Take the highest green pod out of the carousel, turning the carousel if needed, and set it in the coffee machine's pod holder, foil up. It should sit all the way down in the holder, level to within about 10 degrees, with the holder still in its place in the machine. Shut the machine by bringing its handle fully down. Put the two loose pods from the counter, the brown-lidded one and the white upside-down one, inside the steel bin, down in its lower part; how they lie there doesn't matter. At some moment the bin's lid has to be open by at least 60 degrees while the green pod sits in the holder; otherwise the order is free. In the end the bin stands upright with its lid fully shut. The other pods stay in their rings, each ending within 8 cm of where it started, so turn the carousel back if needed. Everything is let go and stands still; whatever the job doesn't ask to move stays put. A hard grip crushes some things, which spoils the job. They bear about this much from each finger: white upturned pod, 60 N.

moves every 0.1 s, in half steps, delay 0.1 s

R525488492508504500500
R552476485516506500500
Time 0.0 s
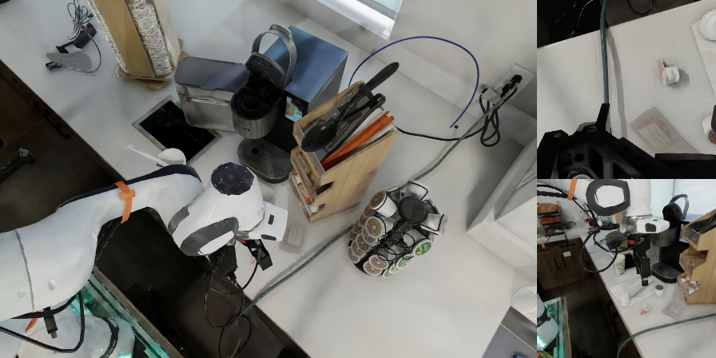C562 R488716312507600494448509585088e385615258

R576464479525510500500
R591456477531510500500
R597456477531510500500
R597456479531508500500
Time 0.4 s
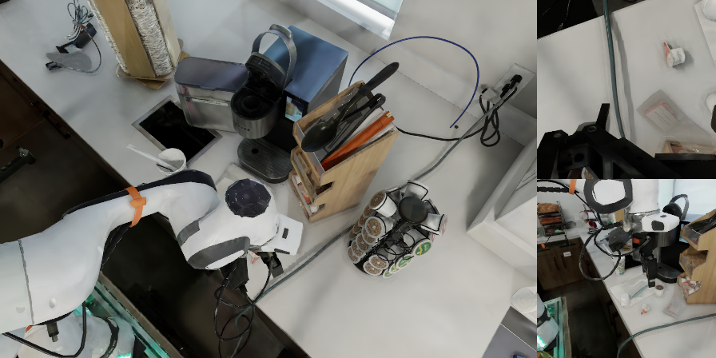C562 R498711308507600506453498588088e387615257

R598458481532508498500
R600458481532508498500
R601458480532510498495
R601458480529510500495
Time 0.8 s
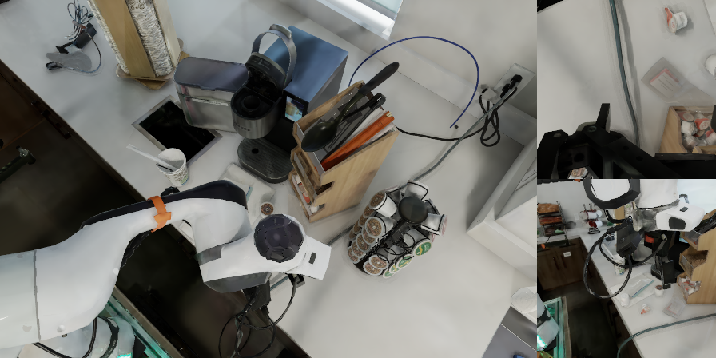C562 R509705305508598520457485589088e391616258

R601458480529510500500
R599456479531508500500
R597456479531508502500
R597456477531508502500
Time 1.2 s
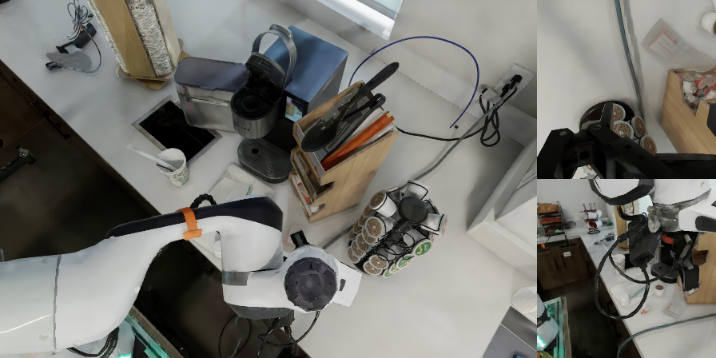C562 R522699301511593535463471588083e398616260

R597454477531508502500
R597456479531506500500
R599456479531506500500
R599456477529506500500
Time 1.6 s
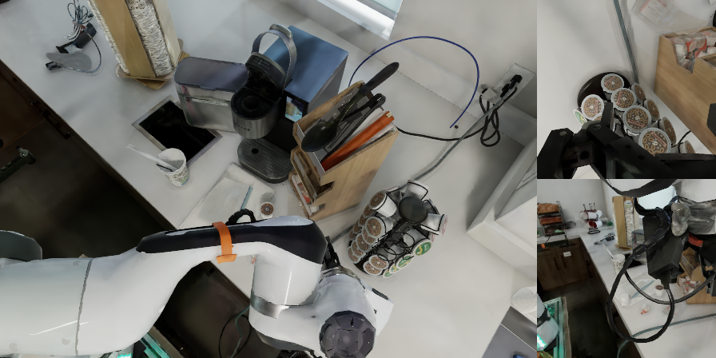C562 R536692297514585551469455584083e408619263

R601456478529506500500
R601456478529506500500
R602456476529506500495
R602456476529506500495
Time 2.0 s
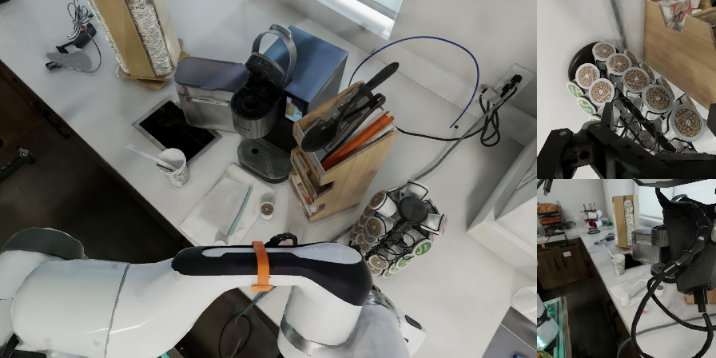C562 R549686294518576563474442577082e419623265

R602456476529506500495
R600456475529506500500
R600456475529506500500
R600456475529506500500
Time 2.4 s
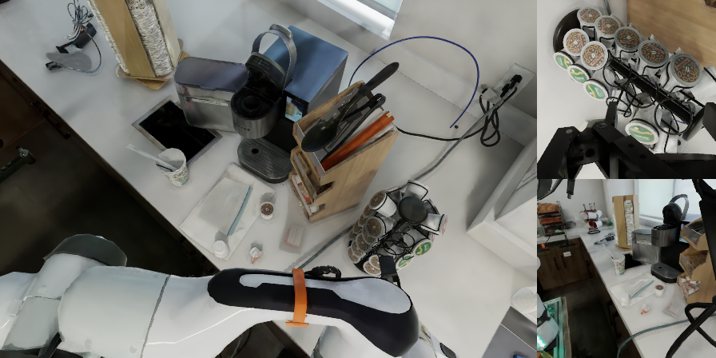C562 R562679290522565573477431569077e430630265

R601456478529508500500
R599456479529508502500
R574468487520504501500
R568480502524506502500
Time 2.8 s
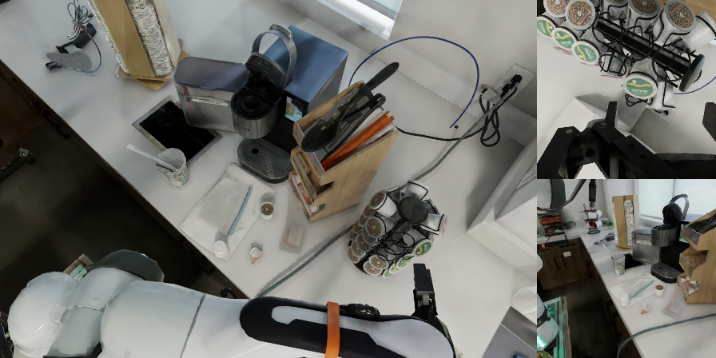C562 R574674286527554580480422560077e440638261

R562488515529506502500
R554490521531506502500
R542498522527506501500
R530502520522506502500
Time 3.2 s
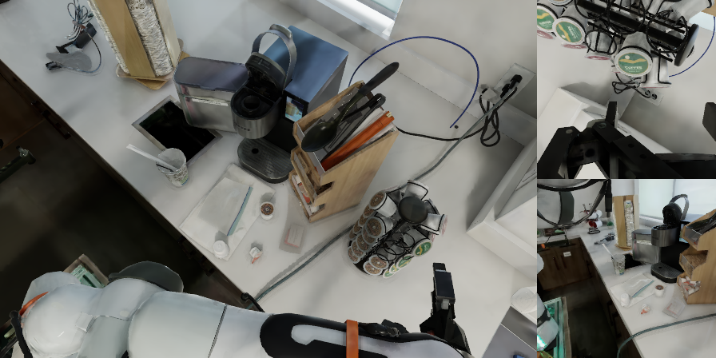C562 R581674288528545585481416551077e445643260

R521502520518508501500
R518500519515508500500
R512502518515508500500
R508502517515506500500
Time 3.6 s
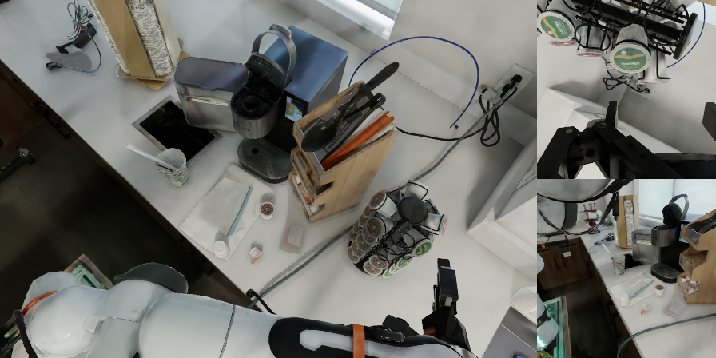C562 R584675291530539587483412545077e447645260

R506504516513506499500
R506504516513506499500
R505502512509506498500
R502498507507504498500
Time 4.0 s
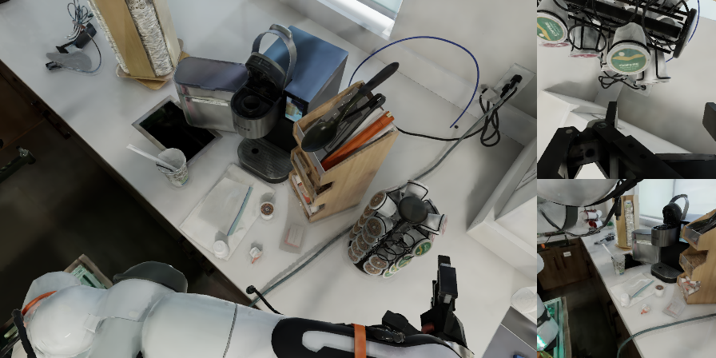C562 R584677293531535588485410541077e447646260

R501496504505502497500
R501492502505502495500
R501492502505502495500
R499494502505502497500
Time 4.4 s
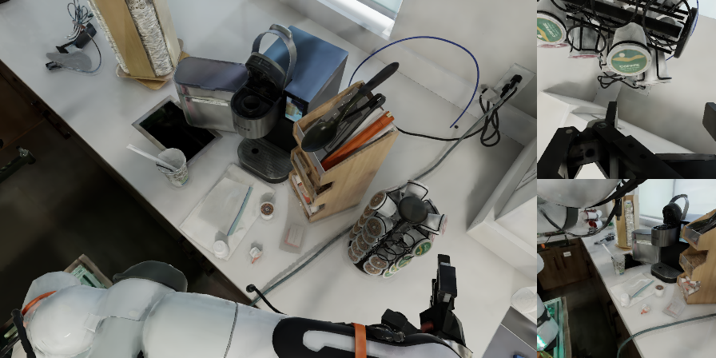C562 R585677294532534589485410540077e447646260

R500496500
R498494499
R496494499
R496494499
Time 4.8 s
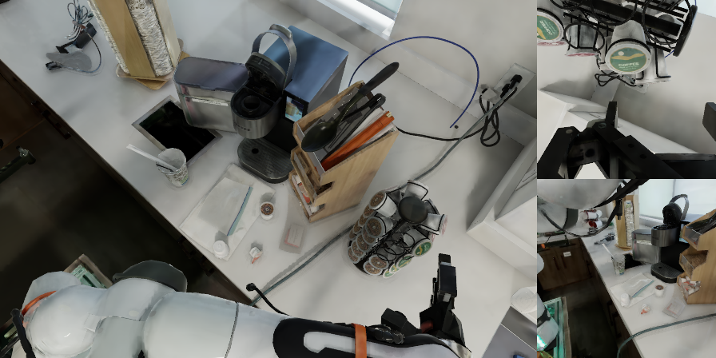C562 R585677294532533589485409539077e447645260

R497494497
R499496498
hold
hold
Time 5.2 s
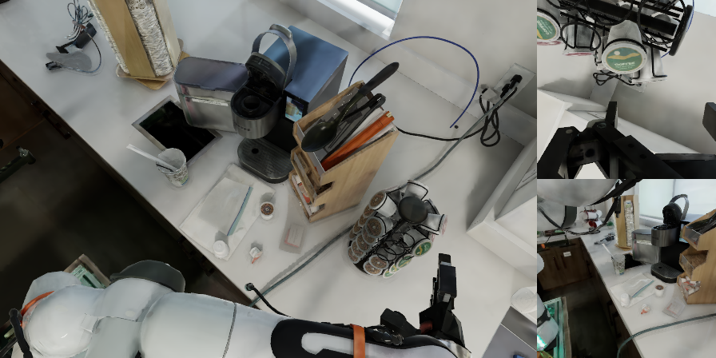C562 R585676294533532589484409539077e446645260

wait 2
R500522515498502499494
R498542529498502499494
R498540529
R497544534
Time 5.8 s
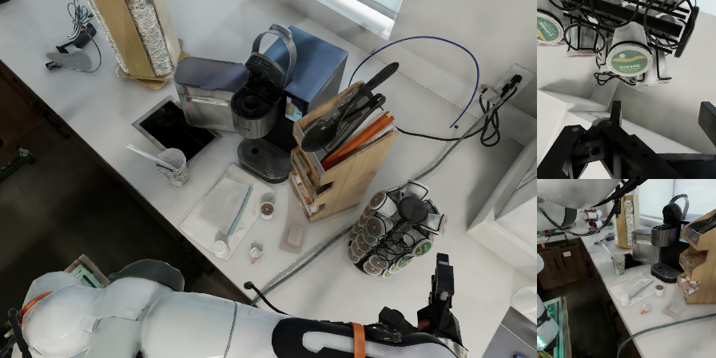C562 R585679295533532589484409539071e446645261

R497540532498502499500
R497536528
R497524520
R497518518499504498494
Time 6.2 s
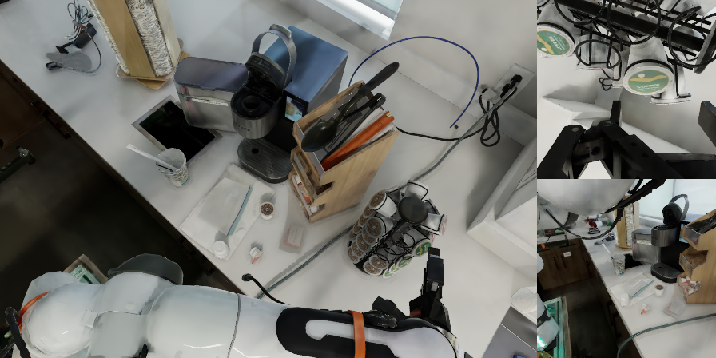C562 R584686300533533588485409539071e446645263

R500512516499504498494
R499510518500504500495
R499510518
R500508515
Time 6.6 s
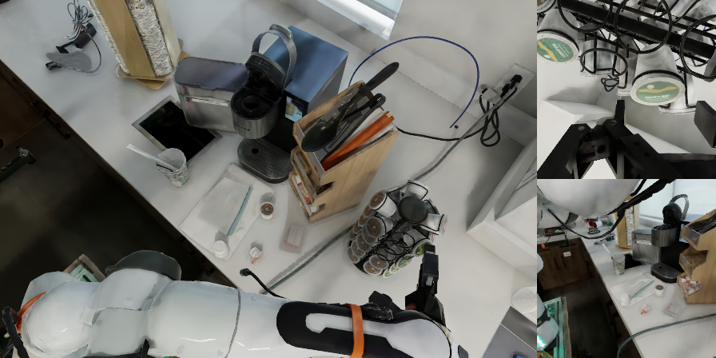C562 R584689303534533588485409540065e446644264

R500508515
R502506515
R502504517
R503502513
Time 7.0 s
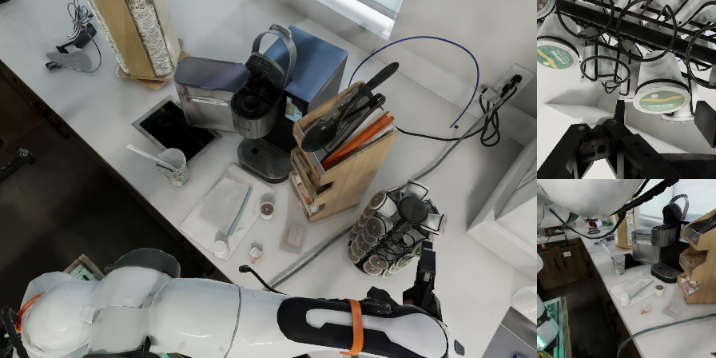C562 R584690305534533588486409540065e446644265

R502500507
hold
hold
hold
hold
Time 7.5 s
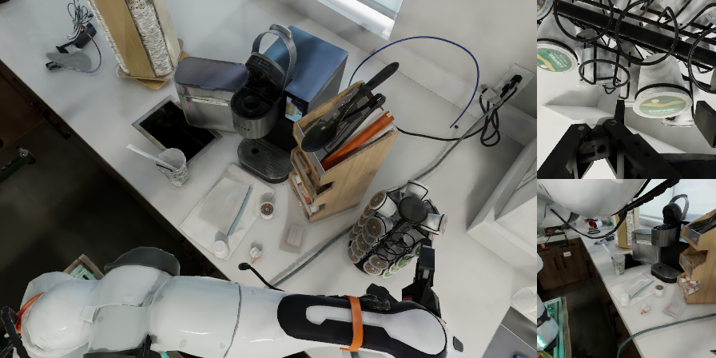C562 R584690306535533588485409540065e446644265

hold
hold
hold
hold
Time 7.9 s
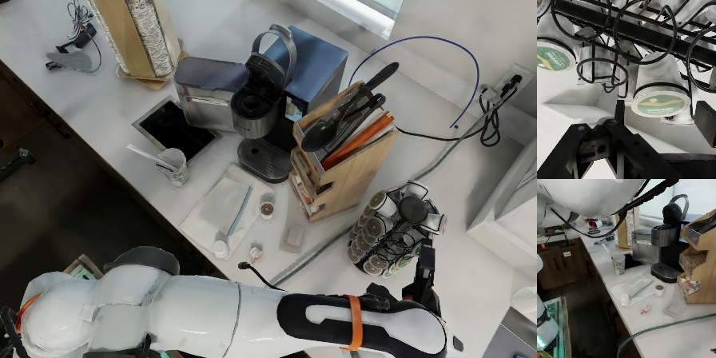C562 R584690306535533588485409540065e446644265

hold
hold
hold
hold
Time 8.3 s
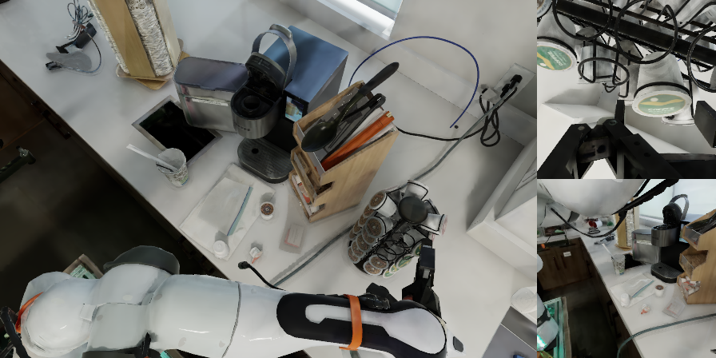C562 R584690306535533588485410540065e445644266

R499500502500500500460
R499500502500500500460
R500500500500500500460
R500500500500500500460
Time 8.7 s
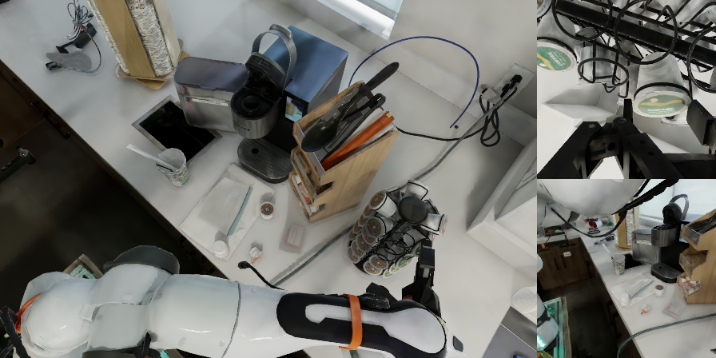C562 R584690306535533588485409540050e445644266

R500504500498498499460
R500502500498498499460
R500502500498498499460
hold
